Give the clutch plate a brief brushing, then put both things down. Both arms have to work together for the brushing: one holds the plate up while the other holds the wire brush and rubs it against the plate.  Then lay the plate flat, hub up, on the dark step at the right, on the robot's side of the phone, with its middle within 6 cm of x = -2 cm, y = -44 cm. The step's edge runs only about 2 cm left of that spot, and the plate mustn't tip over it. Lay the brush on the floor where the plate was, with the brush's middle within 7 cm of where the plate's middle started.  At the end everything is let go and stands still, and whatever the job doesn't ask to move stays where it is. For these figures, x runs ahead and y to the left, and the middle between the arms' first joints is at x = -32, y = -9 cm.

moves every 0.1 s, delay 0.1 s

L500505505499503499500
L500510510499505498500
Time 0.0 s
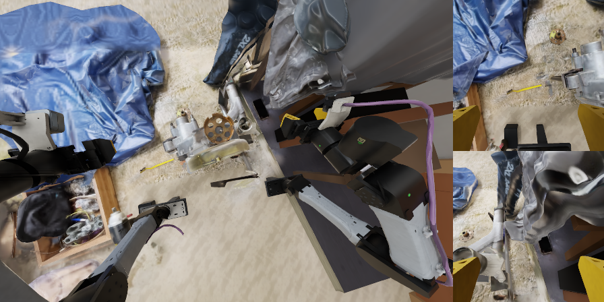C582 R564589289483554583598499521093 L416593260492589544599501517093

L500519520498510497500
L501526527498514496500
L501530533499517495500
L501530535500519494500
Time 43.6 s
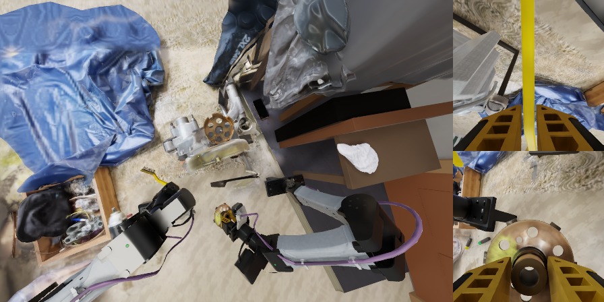C582 R511646194436571531577555533031 L457632227486593533430514430010

R500444518492508520490 L511491481509510502491
R499445521492509520490 L512494482510510502491
R498447525492510520490 L514497482511511502491
R498448527492511520490 L515500482512512502491
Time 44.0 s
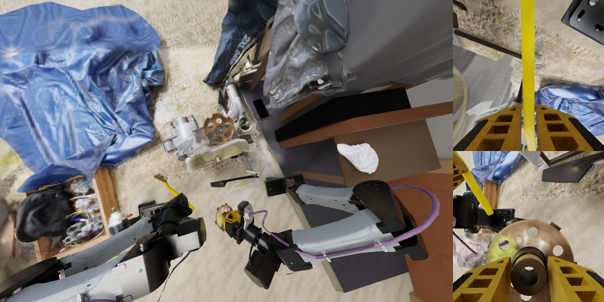C582 R511634198429564529570566527031 L466631218494591541417518447010

R497450527492511521490 L514503483513513501491
R497451526492511521490 L514505485514514501491
R495453525491511521490 L514507488516515501491
R492453523491510523490 L517508489517516500491
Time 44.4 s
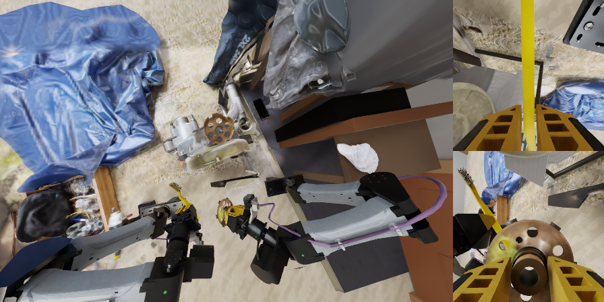C582 R512626207425558533565574518031 L474633209500587549407518467010

R489455521490510524490 L520509492518516499491
R487457520490510525490 L522509494519517498491
R484458517491509524490 L525506496518516497491
R482459513492508524490 L526502498516514496491
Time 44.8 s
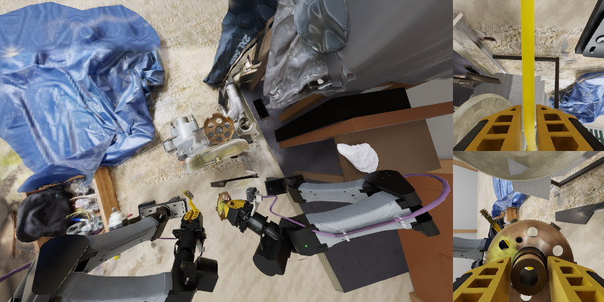C582 R511622214423552537559581508031 L480638203508580560402517489010

R483460510492507523490 L524498500514512496491
R486463506493506520490 L516495503511509496491
R487466504494504518490 L515491505509507497491
R487469502495504516490 L513488507507506498491
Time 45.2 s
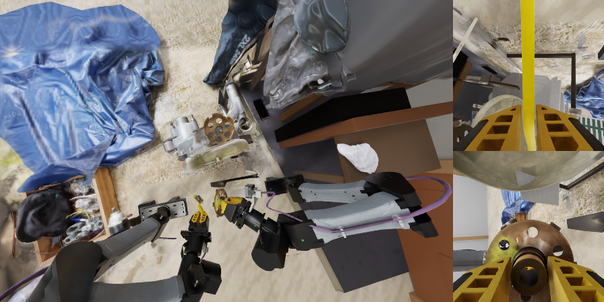C582 R508620217421547539552585503031 L487640201515574565402520500010

R487472502495503515490 L514488507507505499491
R487474501496503514490 L514486506506504498491
R487473501496503514490 L514486507506503498491
R487473500496502514490 L513486508506503498491
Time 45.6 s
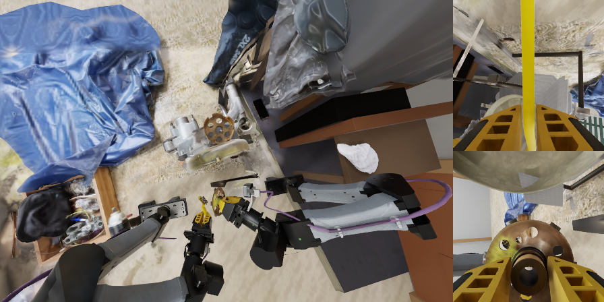C582 R506619218420545540550587501031 L490640200518573566402520504010

R488473500496502514490 L512486508506503499491
R489472500496502514490 L511486508506503499491
R490472499496502513490 L508486508505502498491
R492473499496502513490 L505487508505502498491
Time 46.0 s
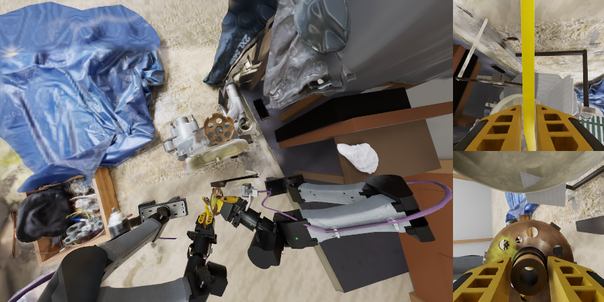C582 R504620218420544541549587501031 L493640200519572567402520506010

R492473499496502513490 L503488508505501498491
R493471500495502513490 L503488508505501498491
R493472500496502513490 L503488508505501498491
R494474500496502512490 L503488508505501498491
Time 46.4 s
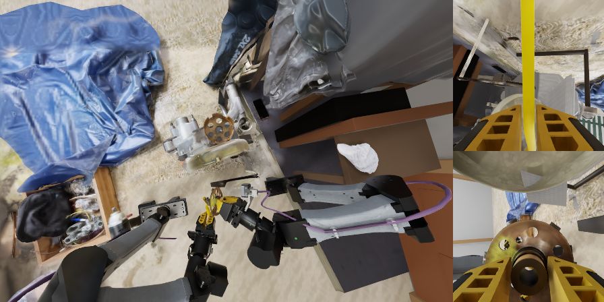C582 R504619218420543541548588501031 L494639200519572567402520507010

R495476500496501511490 L502489507504501499491
R497480500497501508490 L500492506
R498484500498501506490 L498494504
R498491500499500503490 L497496503
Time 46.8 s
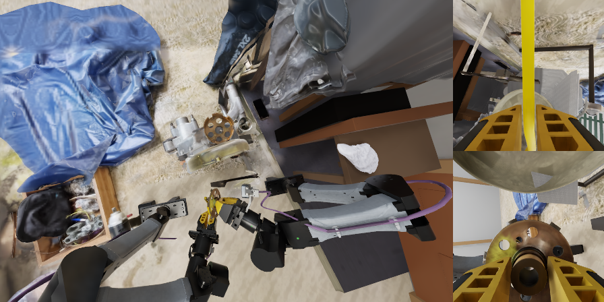C582 R502615218417538541541591498031 L495637201521569569403521508010

R498495499 L497497502
R498496498 L497498501
R499497498 L498499501
R499498498
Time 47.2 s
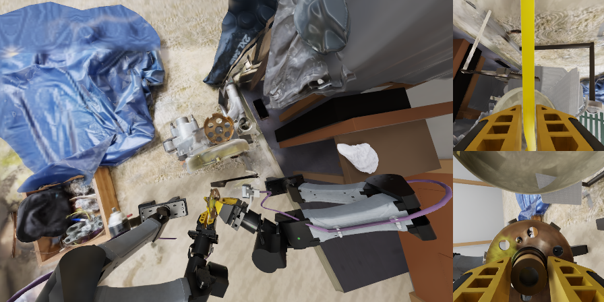C582 R502613218416536541539592497031 L495636202521569570403521509010

hold
hold
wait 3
L504491506
L509481513
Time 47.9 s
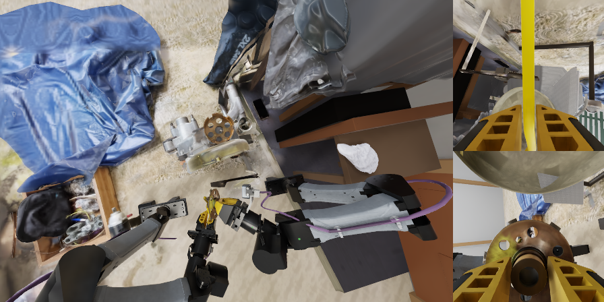C582 R502613218416536541538592497031 L494636202521569570403521509010

L510474518
L508472519
L507486508502503502491
R500504496 L510497499503503502491
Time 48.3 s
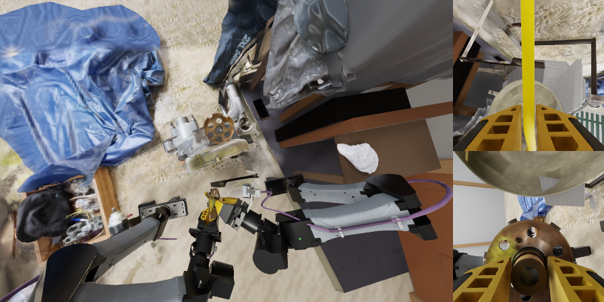C582 R502611219417535543537593497031 L496629207520570569403522505010

R499508495500497497490 L516511486503503501491
R499508495500497497490 L521522477502503500491
R499507495500498498490 L526530469502503498491
R498503497 L530533463500503496491
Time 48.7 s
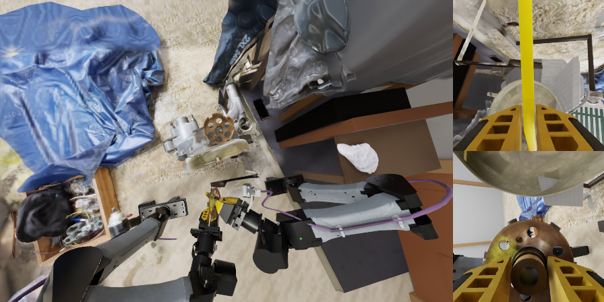C582 R502612219417537541539592497031 L497632206515569570401516506010

R499502499 L530529466499502494491
R499501502 L529525469498502493491
R499500503 L522511481497503492491
R499499503 L515500491497504493491
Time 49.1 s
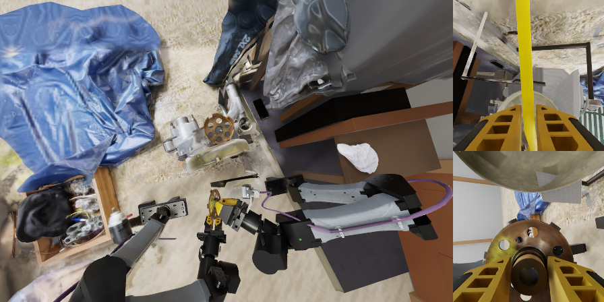C582 R502613218416538540540592498031 L501639200514568572401516504010

R499499503 L507487504498505495491
R499499503 L502478513499505495491
R499500503 L497470522501505496491
R500503500 L493467530504505498491
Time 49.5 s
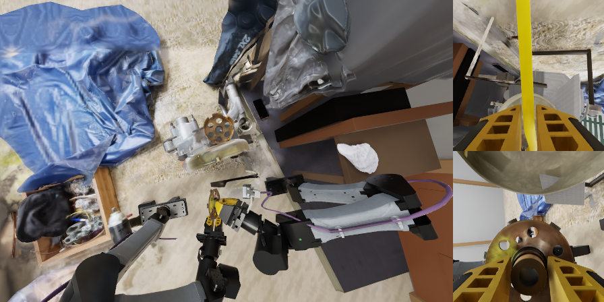C582 R502611219416535542537593497031 L501636200517573567402520503010

R500507498499498497490 L492470531508505500491
R501509496499497496490 L493474528510506501491
R501509496499497496490 L500490513509505502492
R501509497499497496490 L507502501509505502491
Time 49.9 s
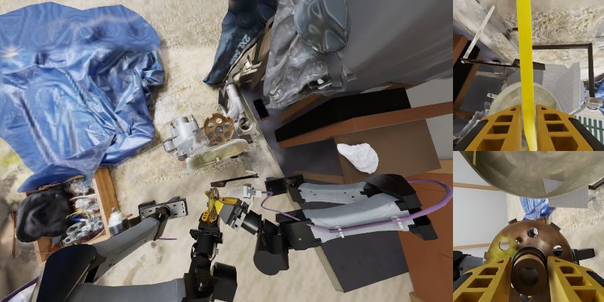C582 R502610220416533544536593497031 L497628207519574565403522503010

R501509497499498497490 L515515489508504500492
R501508497499498497490 L520525481508503500492
R501506498 L526531473506504498492
R501503501 L529535467505505497492
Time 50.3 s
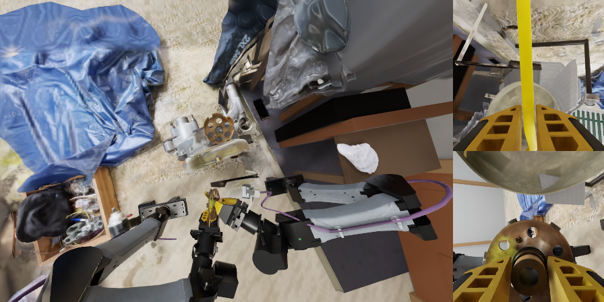C582 R502613218416537540539592497031 L497631205514572568401517502010

R500497503 L530531468503506494492
R499493505500503504490 L531527469501506493491
R499492506500504504490 L524512483500505493491
R499492505500504504490 L517499494500505494491
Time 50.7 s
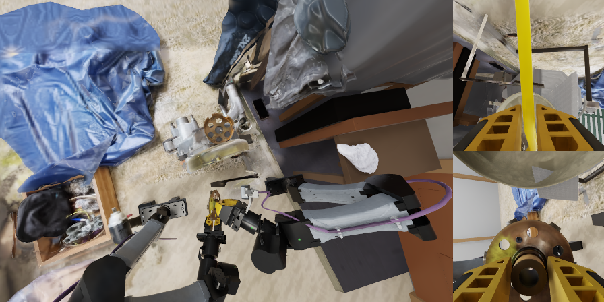C582 R502615217416540538542591498031 L500640199513570571401516503010

R499492505500503504490 L509486506500505494491
R499492505500503504490 L504476515500506495491
R500494504500503503490 L499469522501506496491
L495466529504506497491
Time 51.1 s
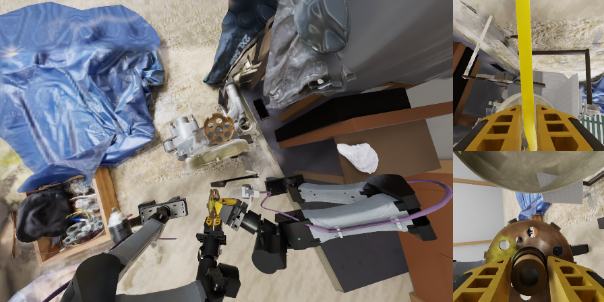C582 R502612219416535542537593497031 L500636200516573567402520502010

R501505495500497497490 L494470529508506499491
R501508494500495495490 L494474527510506501491
R501508493500495495490 L500490513510506502491
R501508494500496495490 L507502501509505502491
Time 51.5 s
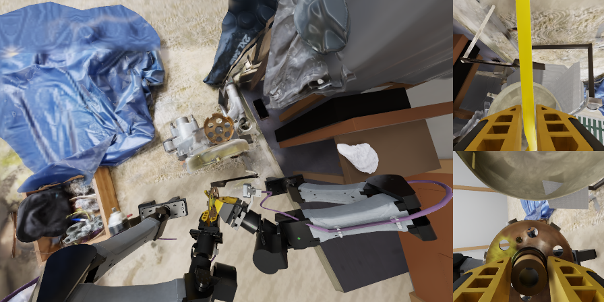C582 R502611220417533545535594496031 L497628207518573565403522502010

R502507495500496495490 L515515489508504500491
R502507495500496496490 L520524481507504500491
R501504497500498497490 L526531473507504498491
R500498500 L530533469505505496491
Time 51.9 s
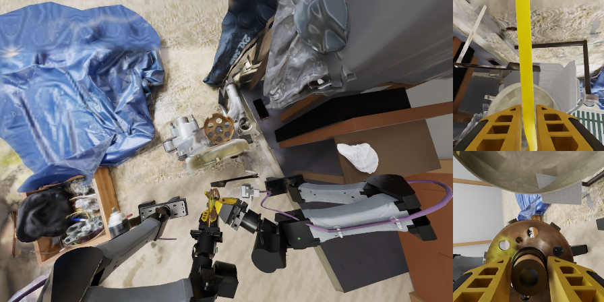C582 R502614218417538540541591497031 L497632205513572568401516502010

R499493503500502503490 L530530470504505494491
R497488505500504506490 L531526471502506493491
R497486506500505507490 L524511483501506492491
R497486507500505507490 L518499493500506493491
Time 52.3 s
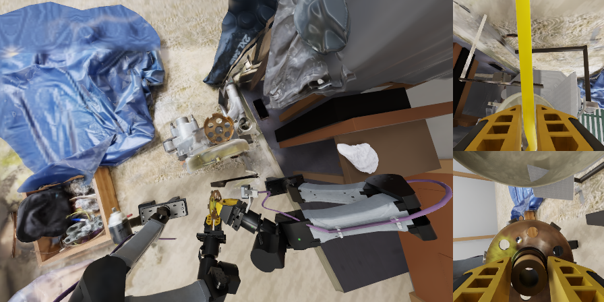C582 R503616216417542537545589499031 L500640199513570570401515503010

R497486507500505507490 L509485506500506494491
R497486506500505507490 L504475515501506494491
R497488506500504506490 L500471521502506496491
R498495502 L496472525505506498491
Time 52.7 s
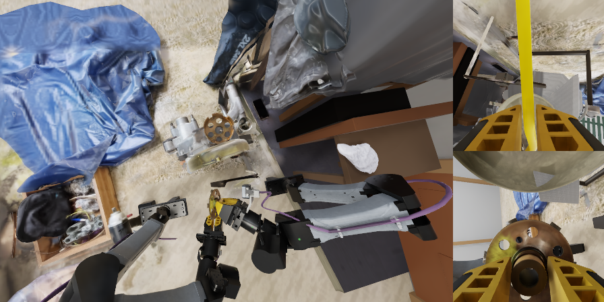C582 R502613218417537541539592497031 L500636200517573567402521502010

R499501497 L496477524508506501491
R500505495500497497490 L497481522509506501491
R500506494500496496490 L500488516509505501491
R500506494500496496490 L503492511509505500491
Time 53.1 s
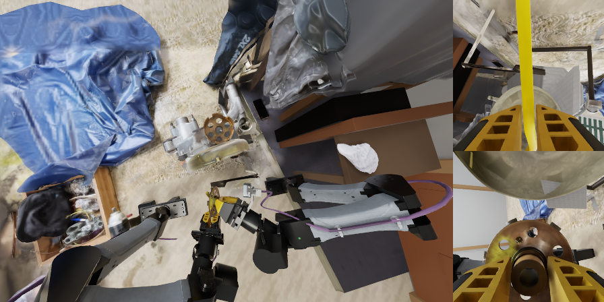C582 R502611220417534544536593496031 L498630205518574565402522503010

R500507494500496496490 L504495508509504500491
R500506495500497496490 L505495507508504499491
R500506495500497496490 L506495507508504499491
R500506495500497497490 L506496507508503498491
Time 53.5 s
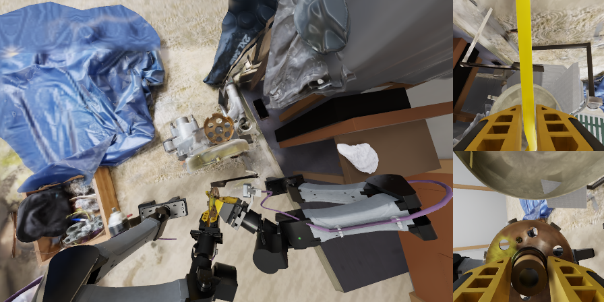C582 R502611220417534544536593496031 L497630206517574565402520504010

R500506495500497497490 L507495506508503498491
R500505495500497498490 L508495505507502497491
R500505496500497498490 L508494505506502496491
R500505496500497498490 L508494504506502496491
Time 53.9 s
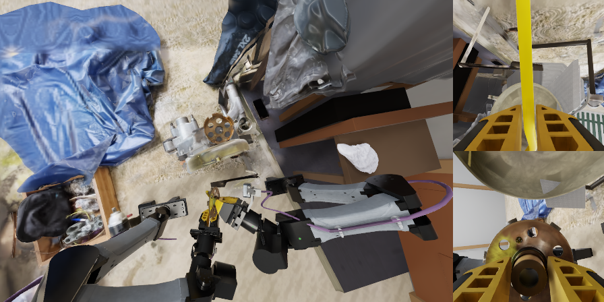C582 R502611220417535544537593496031 L497630206517573566402518506010

R500505496500497498490 L508494504505502496491
R500505496500497498490 L508494504505501496491
R500505496500497498490 L508494503505502496491
R503504497500497496490 L501497502504501495491
R507504499500497495490 L494499501504501495491
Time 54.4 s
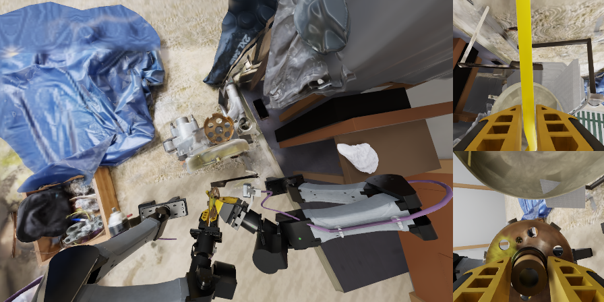C582 R502612220417535544537593496031 L497630206517572567402517506010

R511504502500497491490 L483494502501498491491
R514503508501498489490 L473490501497495487491
R517500514501500487490 L472481503492490484491
R520496521502503487490 L471477505488487484492
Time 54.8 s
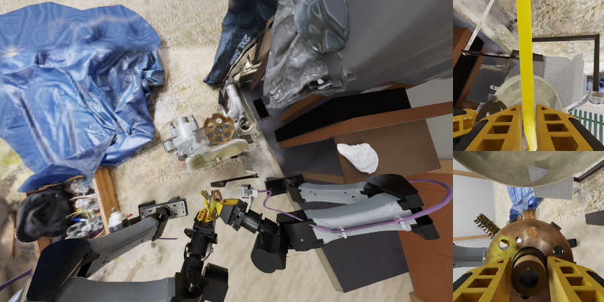C582 R504616216418546535549587499031 L493626208526568569404529507010

R522493527502506486490 L474474507486484485491
R525494528502506486490 L478469508484483485491
R528496528501506485490 L480469512482481485492
R531497528501506484490 L479473513480480487491
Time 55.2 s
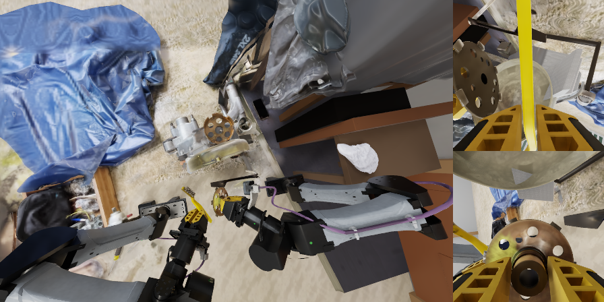C582 R508617219426560531563578498031 L487614213531567567412547494010

R533497527501507484490 L478479512479480489491
R535496525501506484490 L479482510478481490491
R538496525500507483490 L481484509477482490491
R540496526500507483490 L482484508477483490491
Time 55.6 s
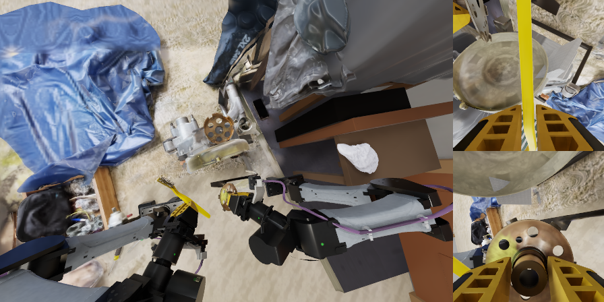C582 R515618223439574528576565495031 L480603222525570567425558468010

R541496526501507484490 L485484508478484488491
R542497526501507484490 L487484507479486487491
R543497526502507484490 L489483507481487485492
R543497526502506484490 L492481507483489484492
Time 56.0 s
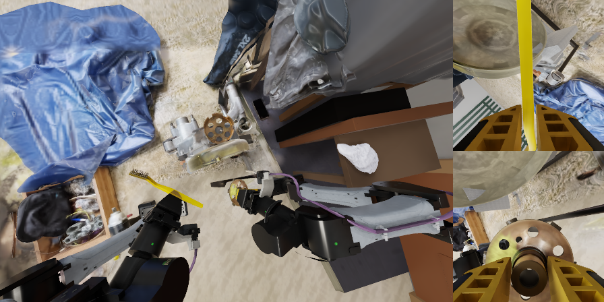C582 R525618226453585525585551489031 L470595231515575564442560444010

R543497526503505485490 L496481509485490482492
R544498526503505485490 L498481511487491481492
R544498526503504486490 L501483515488491481492
R544498526503504486490 L505485519489492480492
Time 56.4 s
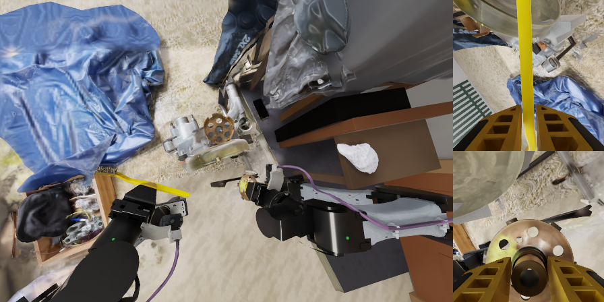C582 R534618231466591522591538483031 L459586237510576564465563430010

R544500526504503486490 L508489525490492479492
R544501525504503486490 L509491529491492478492
R543503525504502487490 L510494534492492477492
R543504524504502487490 L511495538494493476492
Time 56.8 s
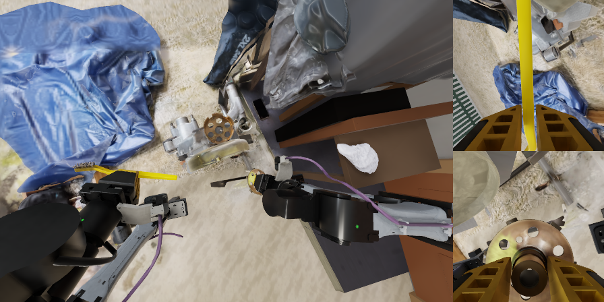C582 R542619236475595520593529478031 L451583245504580560486560421010

R543507524505501487490 L511499541494493476492
R544512523505501487490 L511501544495493475492
R544517524505500486490 L510504545496492475492
R544519523505500486490 L509506546497491474492
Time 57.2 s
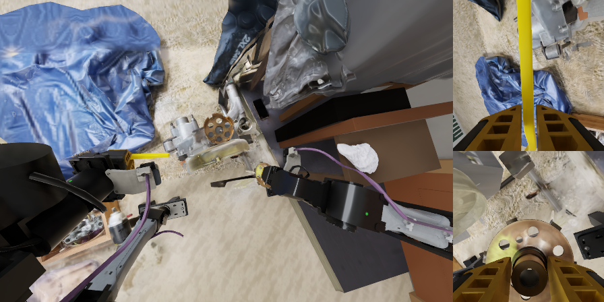C582 R550619243480596521593525474031 L445586256502586552505552414010

R541519522506499487490 L508511545496491474492
R539520522506498487490 L508513546496490474492
R537520522507498488490 L508517545496489474492
R535520523508498489490 L508519544495488474492
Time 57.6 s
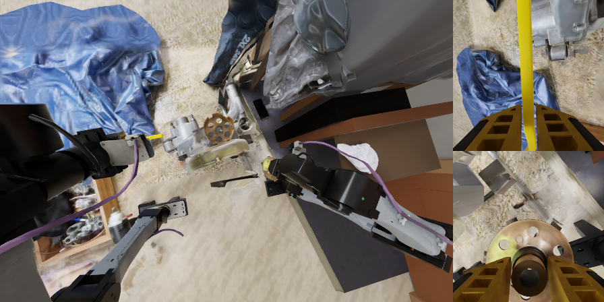C582 R559624248488597521594518472031 L440592266504590544522542412010

R532520523508498490490 L507521542495487474492
R531520524508498490490 L507523541495487474492
R530521524508498490490 L506525540495486474492
R530522523508498490490 L506526540495485474492
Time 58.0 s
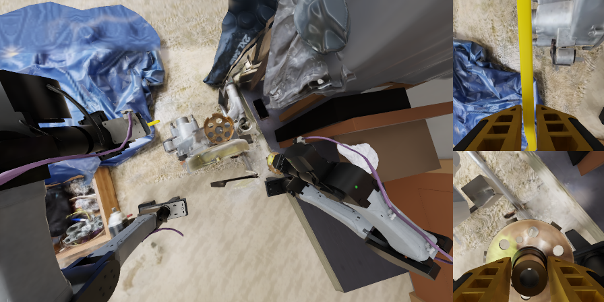C582 R566630254493597523595514471031 L435602274508593535538530413010

R529523523508498490490 L505528540496484473492
R528523523508498490490 L505528540496483473492
R526523524507498490490 L505528539496482473492
R525523524507498490490 L506530538496482474492
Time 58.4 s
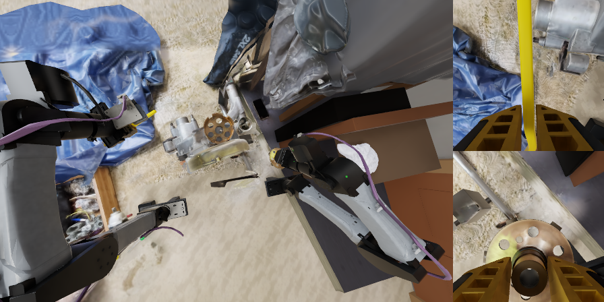C582 R572637259497597526595511472031 L430612282514595528555517418010

R523524525507498491490 L506531539496481474492
R521526525506498491490 L506531539497480474492
R519527525505498492490 L506532539497479474492
R516526526505498492490 L506532538497478474492
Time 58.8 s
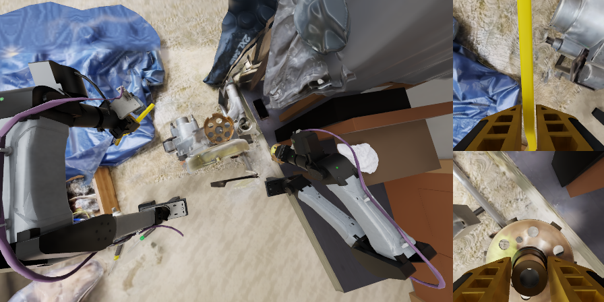C582 R576644265499596528596509473031 L426624289520595523569503428010

R513526526505498493490 L508532539497477474492
R510526526505498494490 L508533539497477474492
R508527526506498496490 L510534539497476474492
R507527525506499496490 L511535539497476474492
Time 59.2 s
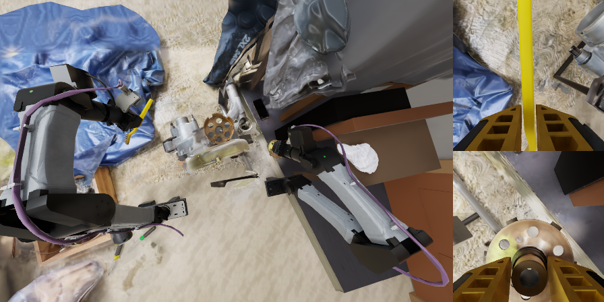C582 R577652272499596528597508476031 L423636296525595521582491443010

R506527525506500496490 L513535540497475475492
R505526524506500496490 L515535541498475475492
R507526524506501496490 L518535541498474475492
R508527524507503496490 L520535541498474475492
